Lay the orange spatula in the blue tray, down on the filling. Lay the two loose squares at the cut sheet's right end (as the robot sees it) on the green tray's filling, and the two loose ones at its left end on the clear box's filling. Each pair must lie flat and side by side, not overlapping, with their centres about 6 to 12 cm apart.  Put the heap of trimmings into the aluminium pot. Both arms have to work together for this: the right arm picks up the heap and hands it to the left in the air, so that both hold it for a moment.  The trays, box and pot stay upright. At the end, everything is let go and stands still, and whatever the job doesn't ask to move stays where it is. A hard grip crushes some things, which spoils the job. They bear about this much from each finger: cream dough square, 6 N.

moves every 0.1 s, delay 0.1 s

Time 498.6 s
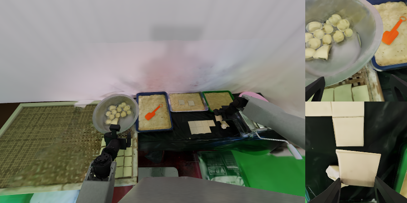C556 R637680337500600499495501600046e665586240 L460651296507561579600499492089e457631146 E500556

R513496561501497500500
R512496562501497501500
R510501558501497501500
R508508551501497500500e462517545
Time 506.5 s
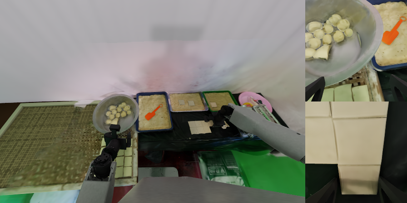C556 R623696329500600500494500600055e661596237 L460651296507561579600499492089e457631146 E500556

hold
hold
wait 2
R501492500
R502484500
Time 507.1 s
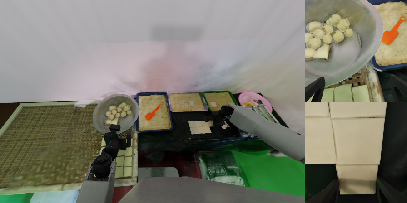C556 R623696329500600500494500600051e661596237 L460651296507561579600499492089e457631146 E500556

R501472499
R504462500
R504465500
R503470502
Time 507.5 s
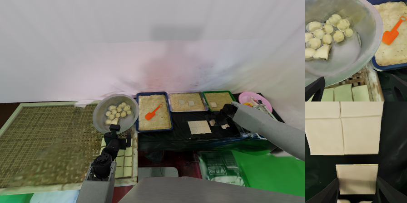C556 R623689328499600500494500600051e663593236 L460651296507561579600499492089e457631146 E500556

R502483500
R500492499
R499497499
R499498498
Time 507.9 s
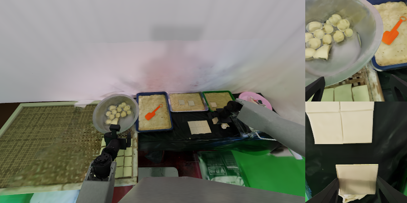C556 R625681329500600501494499600051e665589235 L460651296507561579600499492089e457631146 E500556

R499498500
R499498501
R500498501
hold
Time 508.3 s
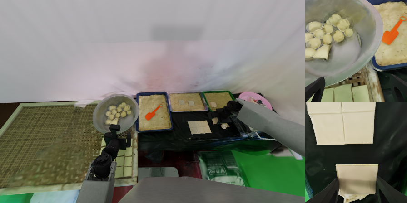C556 R624681328500600500494500600051e665589235 L460651296507561579600499492089e457631146 E500556

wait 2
R505499505
R510499511
R521498524
R530497533
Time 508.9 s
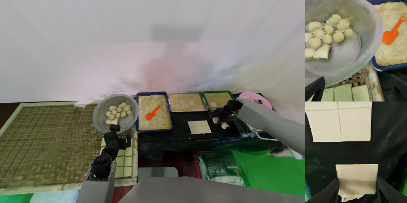C556 R627681331499600499494501600051e664589237 L460651296507561579600499492089e457631146 E500556

R537496542
R538494545
R538495547
R537495547
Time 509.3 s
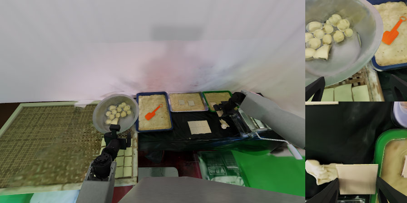C556 R641681346500600499494501600051e660593245 L460651296507561579600499492089e457631146 E500556

R537495547
R536495547501500500500
R532502543
R527508538
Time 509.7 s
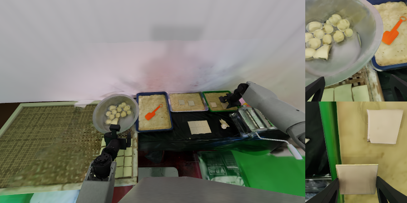C556 R657680364500600500494500600051e651596259 L460651296507561579600499492089e457631146 E500556

R512519523
R500526510
R495522502
R499519497
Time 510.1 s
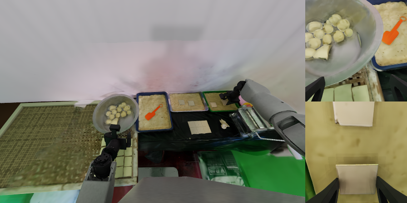C556 R662686373500600501494499600051e641598271 L460651296507561579600499492089e457631146 E500556

R500510499499499500524
R503503499499500500524
R502500499500500500514
hold
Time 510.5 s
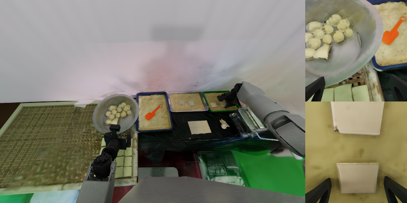C556 R661691372499600500493500600073e638600272 L460651296507561579600499492089e457631146 E500556

R501501498
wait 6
R500492500
R500486500
R500475494500502500500
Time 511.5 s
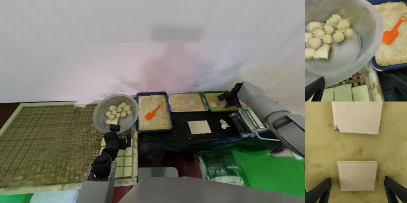C556 R661689372500600500492500600073e640599271 L460651296507561579600499492089e457631146 E500556

R499468488500504500500
R497477472500510499517
R499492473500509499517
R496502461498511500509
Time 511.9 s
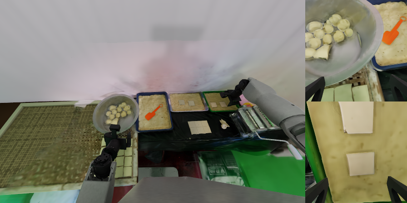C556 R659678368499600502502498600085e649596263 L460651296507561579600499492089e457631146 E500556

R496504470498510500500
R488503466499510500500
R497501476499508499500
R491499469500510501500
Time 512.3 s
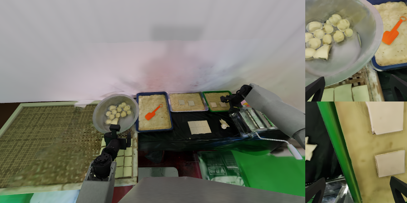C556 R656679356500600500517500599089e656595251 L460651296507561579600499492089e457631146 E500556

R499502475499509500500
R493503464499510500500
R498503473499509499500
R489503465499510500500
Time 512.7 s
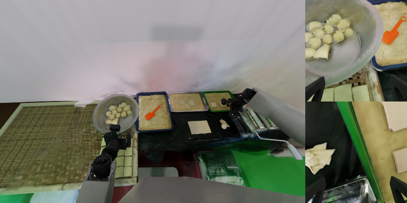C556 R654678346499600501530499595089e661592243 L460651296507561579600499492089e457631146 E500556

R497502473499509499500
R490501465499511500500
R492502456499516500500
R490512459498512500500
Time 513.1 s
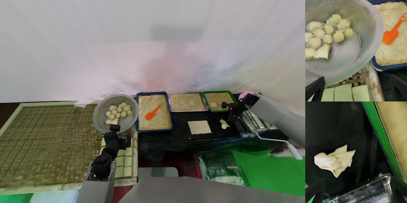C556 R650678336499600502545499589089e666588234 L460651296507561579600499492089e457631146 E500556

R497523468497508499500
R498523484498504500500
R496518494
R499514499
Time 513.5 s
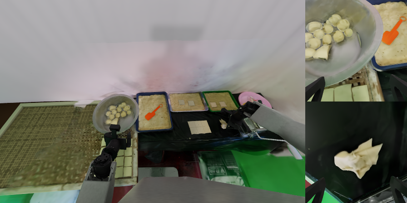C556 R649685325500600499554501584089e668587228 L460651296507561579600499492089e457631146 E500556

R500511501e495511499
R500506501e496508498
R499504498
R498504495
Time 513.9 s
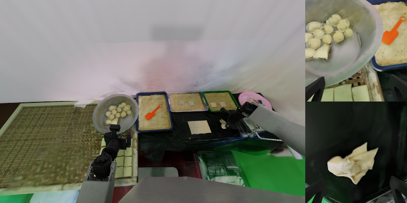C556 R649687327500600501554499584089e666590229 L460651296507561579600499492089e457631146 E500556

R499502497
hold
hold
R497506498500499500500
R494510496500498500500
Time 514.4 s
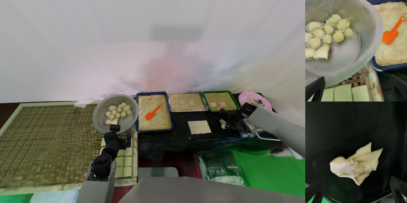C556 R649688326500600500554500584089e666590228 L460651296507561579600499492089e457631146 E500556

R494514496
R497515497
R500511500
R501508501
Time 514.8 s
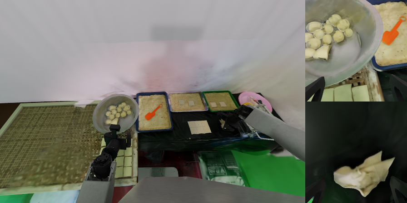C556 R646693325499600499553501585089e665593228 L460651296507561579600499492089e457631146 E500556

R501505501
R501504501
R501503501
R501503501
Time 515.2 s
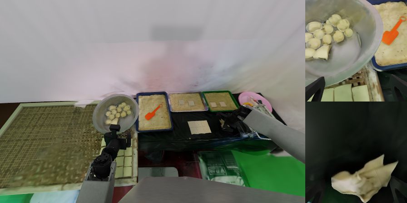C556 R647696325499600500553501585089e664594229 L460651296507561579600499492089e457631146 E500556

R500503500
R500504501
R501503501
R501503501
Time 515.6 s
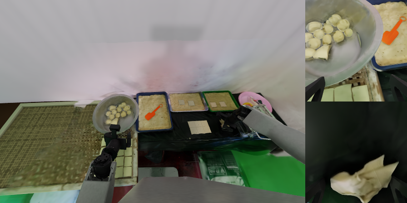C556 R647696325499600499553501585089e664595229 L460651296507561579600499492089e457631146 E500556

R500503501
R500503501
R501503501
R501503501
R500503501
R501503501
R501503501
R500503501
R500503501
R500503500
R501503501
R501502501
R501501501
R500501500501499499495
R501501501501499499495
R501501501501499499495
R501501501501499499495
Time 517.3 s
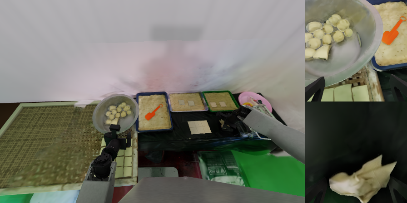C556 R647696325499600499553501585085e664595229 L460651296507561579600499492089e457631146 E500556

R501501501501499499495
R501501501501500499495
R501501501501500499495
R501501501501500499495
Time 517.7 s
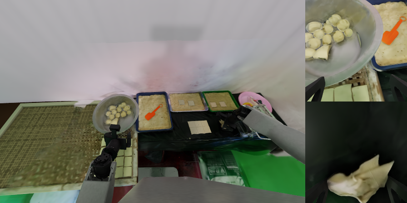C556 R647696325499600499552501585078e664595229 L460651296507561579600499492089e457631146 E500556

R501501501501500499495
R502501501501500499495
R501501501501500499495
R501501501501500499507
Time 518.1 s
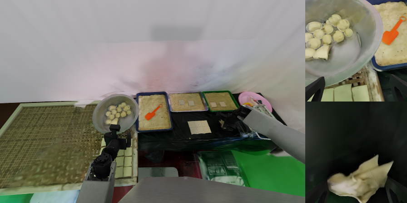C556 R646696325499600499553501585075e664595229 L460651296507561579600499492089e457631146 E500556

hold
R501496501
R500491501
R500483501
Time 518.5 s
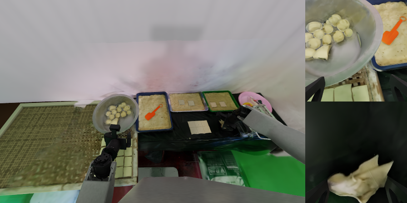C556 R646696325500600500553500585075e664594229 L460651296507561579600499492089e457631146 E500556

R497477500
R500469500
R501464500
R500470500
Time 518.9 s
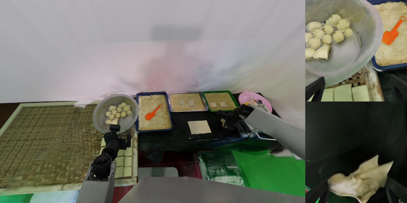C556 R645688325500600501552499585075e666590228 L460651296507561579600499492089e457631146 E500556

R501477500
R501487500
R498493499
R498496500
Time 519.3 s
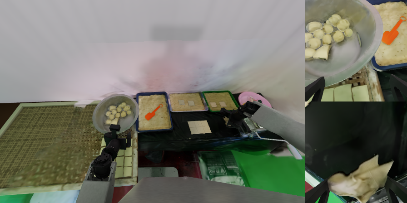C556 R646681325501600501552499585075e668586227 L460651296507561579600499492089e457631146 E500556

R498496500
R498496500
R499496500
R499497500
R499498500
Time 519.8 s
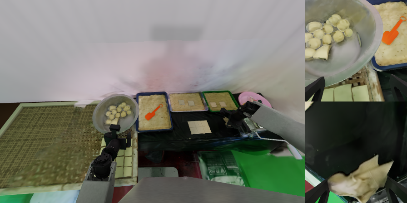C556 R646681325500600500552500585074e668585227 L460651296507561579600499492089e457631146 E500556

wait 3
R496492500501498503500 L504497501501502498500
R491486499502497505500 L508495502502503495500
R484473498505494509500 L516491503504506491500
R480466495507492512500 L521488504505507489500
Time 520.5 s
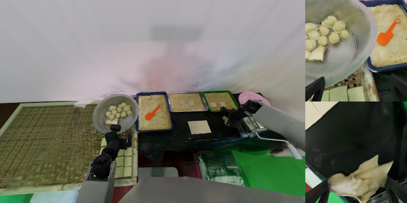C556 R641677325493600502550501587074e670582226 L463649297512559579599494489089e456631146 E500556

R472460492508489515500 L527485505507509485500
R467457492508488517500 L531483506508511483500
R460458492509487519500 L531483506508511482500
R458461493510487519500 L531484508508511483500
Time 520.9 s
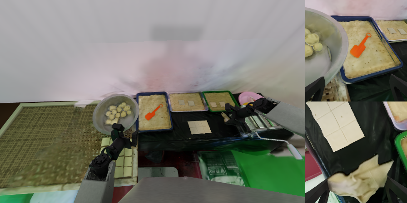C556 R629662324471595510538502593074e674570221 L473643298533547582594477475089e456631146 E500556

R454467493510487520500 L532482508509511482500e494507512
R451470495510487520500 L533482508509511482500e495508514
R447472496511487521500 L533483507508512482500
R444473496511487522500 L533483508508512482500
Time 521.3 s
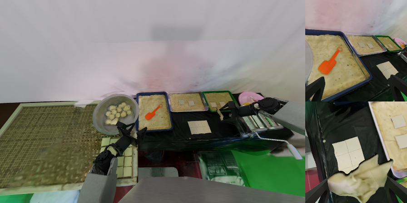C556 R608645322439578515518495598074e676561220 L489635301559522578577456454089e454634150 E500556

R443473498511487522500 L533481509509511482500
R441474498510487522500 L533481509509511482500
R440472498510487522500 L533482509508511482500
R440470499511487523500 L533481510508511482500
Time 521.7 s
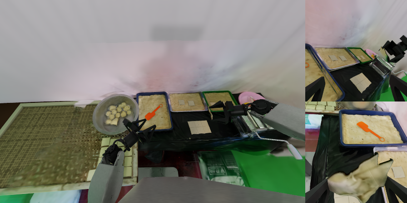C556 R585635319416553511502484599074e674570221 L503628303574496567555445436089e455638158 E500556

R445470500511488522500e480555507 L533481510509511481500
R463481501507493514500e484541504 L519488508506506489500
R464483500507493514500e482540506 L519489508505506489500
R472490496505493511500 L512491504503504492500
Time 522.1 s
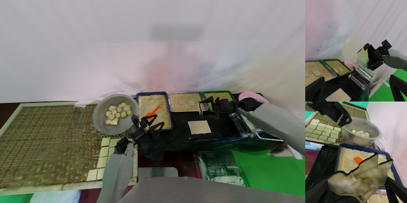C556 R567624320404529503494470595074e668588223 L514622305579473555533443425089e460643168 E500556

R467485499506493513500 L519491509503505492500
R474486502505495510500 L512492507503503495500
R470480504507494513500 L518490509504504493500
R474484502506494511500 L512493506503502494500
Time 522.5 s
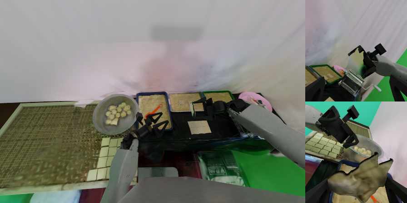C556 R555620317401514494490463592074e661600226 L520620307579463548523444420089e463646173 E500556

R468483501506493513500 L518493510501501497500
R462480500507492515500 L523490513e508504516
R468481502506494513500 L522490513e504504517
R476485502505495510500 L516491510
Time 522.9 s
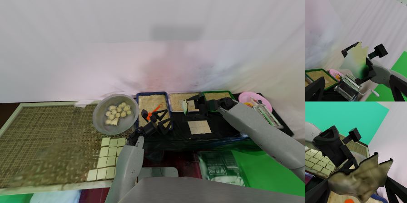C556 R544615317401499486488455588074e653610231 L526618310579460547519444420089e465647177 E500556

R490493502503497505500 L505496507
R498497504 L502498503
R501498502 L501499501
R501499502
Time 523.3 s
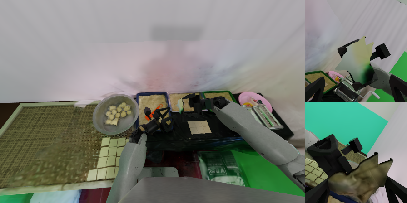C556 R538611317402491481488450586074e647616234 L530616313579459546519445419089e466648181 E500556

R501499502
R501499502
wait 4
L506497504503500501500
L511494507506500501500
L514491510507501501500
L514489511507501501500e496504523
L513491509504501501500e495503519
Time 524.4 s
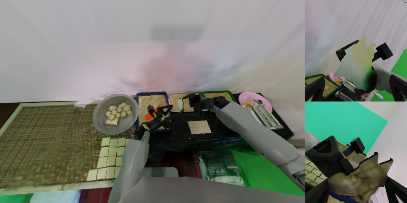C556 R538611317402491481488450586074e647616234 L534614316579457544520451415089e467649186 E500556

L511492507
L508495506
L509495506
L511495505
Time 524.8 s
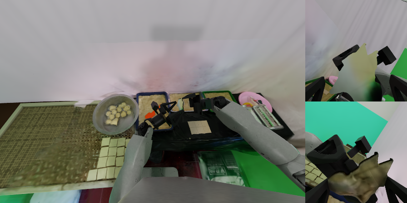C556 R538611317402491481488450586074e647616234 L539612318580457542520453414089e467650191 E500556

L510492505e497501511
L505495503500500500495e493500508
L500498501501500500495
L496501501500499500495
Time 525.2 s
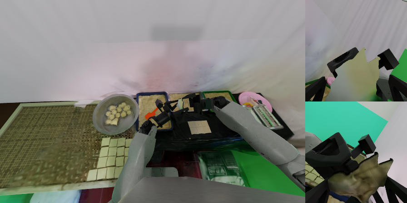C556 R538611317402491481488450586074e647616234 L543609320580456542519453414085e468651194 E500556

L498501500500500500495
L498501500500500500495
L498501500500500500495
L498500500500500500495
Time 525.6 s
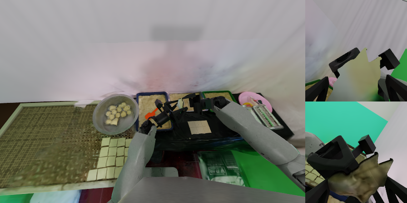C556 R538611317402491481488450586074e647616234 L543609320580456542520453414077e468651195 E500556

L499500500500500500495
L499499500500500500495
L500499499500500500495
L500499499500500500495
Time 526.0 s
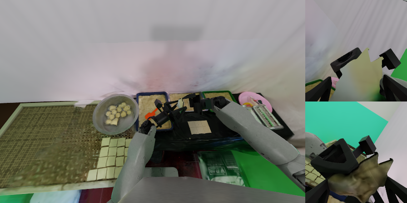C556 R538612317402491480487450586074e647616234 L542610320579456542520453414069e468651195 E500556

L500499499500501500495
L500499499500501500495
L500498499500500500495
L500499499500500500507
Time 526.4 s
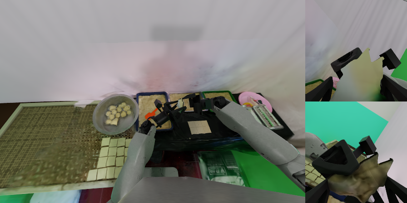C556 R538612317402491480487450586074e647616234 L542610320580456542520453414066e467651195 E500556

hold
hold
hold
R500499500500501500516
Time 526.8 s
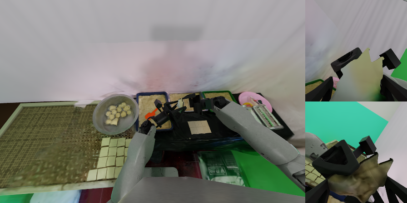C556 R538612317402491480487450586074e647616234 L542610320580456542520453414066e467651195 E500556

R500499500500501500516
R500499499500500499510
R500500498
R499500498
